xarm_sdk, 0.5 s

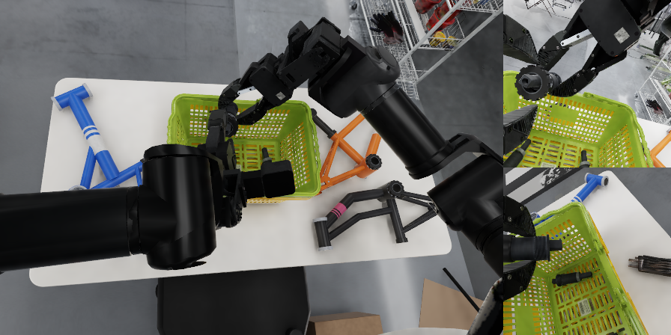R 496 114 282, -7 49 -87, -46 -79 -41, 33. L 447 124 310, 81 -22 -54, -59 -27 -77, 56. Camera 150 212 894, 33 -21 -92, -7 -98 20
right.set_servo_cartesian([495.6, 114.1, 281.8, -154.6, 16.6, -22.8])
right.set_gripper_position(305)
left.set_servo_cartesian([446.7, 124.4, 310.5, -125.3, -20.4, -91.6])
left.set_gripper_position(513)

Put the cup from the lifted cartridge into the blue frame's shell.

right.set_servo_cartesian([498.4, 113.8, 280.4, -154.4, 16.5, -22.8])
right.set_gripper_position(177)
left.set_servo_cartesian([442.6, 127.9, 315.9, -125.0, -20.4, -91.8])
left.set_gripper_position(314)
